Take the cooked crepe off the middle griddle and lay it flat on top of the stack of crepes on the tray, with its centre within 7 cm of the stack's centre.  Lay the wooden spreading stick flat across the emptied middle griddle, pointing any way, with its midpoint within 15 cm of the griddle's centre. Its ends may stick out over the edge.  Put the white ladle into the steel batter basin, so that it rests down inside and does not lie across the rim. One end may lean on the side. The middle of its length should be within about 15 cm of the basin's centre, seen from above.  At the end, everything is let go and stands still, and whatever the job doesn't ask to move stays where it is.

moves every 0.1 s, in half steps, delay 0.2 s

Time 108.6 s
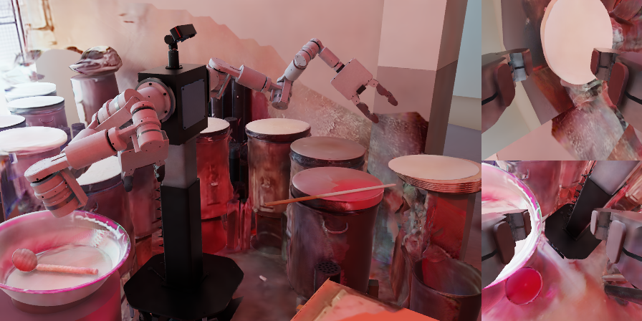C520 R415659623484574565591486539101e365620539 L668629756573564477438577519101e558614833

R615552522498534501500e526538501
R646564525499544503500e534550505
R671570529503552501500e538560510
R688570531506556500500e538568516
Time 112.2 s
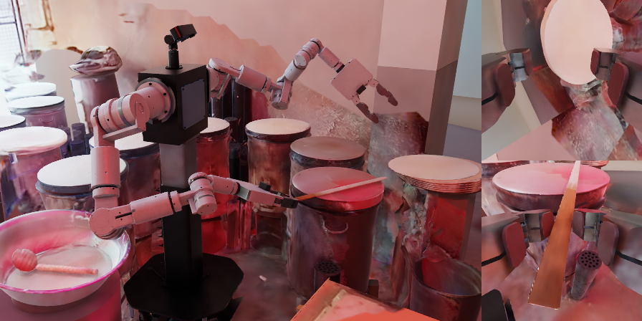C520 R549690648576541551556500417052e393670567 L668629756573564477438577519101e558614833

R500500500500500500488
R500500500500500500490
R500500500500500500494
hold
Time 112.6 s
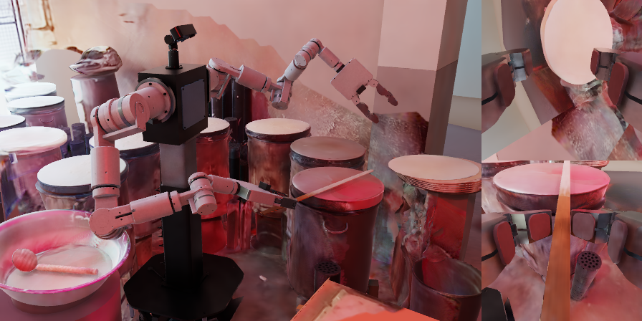C520 R549690649575541551556499417005e393670567 L668629756573564477438577519101e558614833

hold
hold
hold
hold
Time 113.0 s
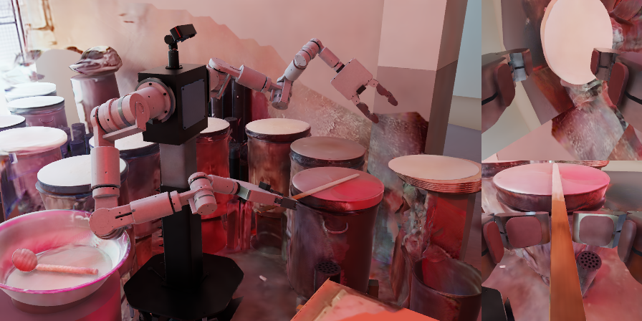C520 R549690649576541551556499417003e394670567 L668629756573564477438577519101e558614833

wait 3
R503476509
R505454519
R508432527
R509420531
R510428528
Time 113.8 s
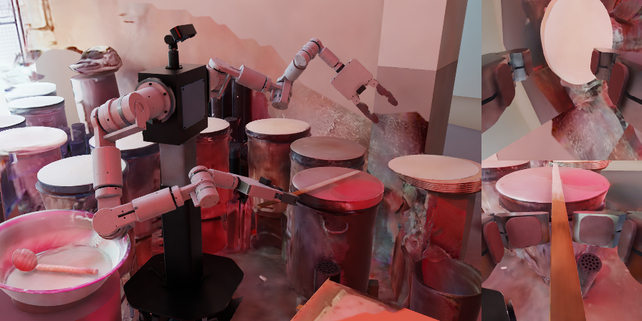C520 R550683651575542551556500417003e399669566 L668629756573564477438577519101e558614833

R510442522
R505470513
R503488503
hold
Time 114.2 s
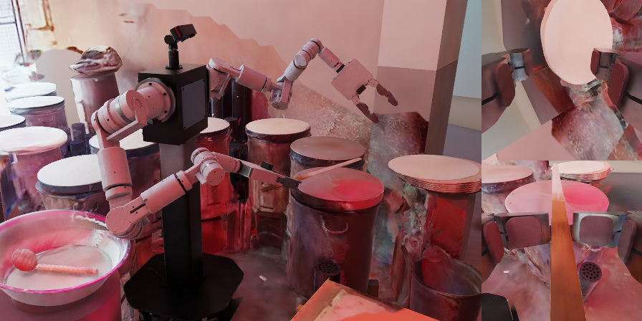C520 R552671656576541551556499417003e407668565 L668629756573564477438577519101e558614833

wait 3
R506502511503498501500e504502505
R526506535507498502500e527508516
R550510571511496502500e557512532
R567514612514492503500e588512548
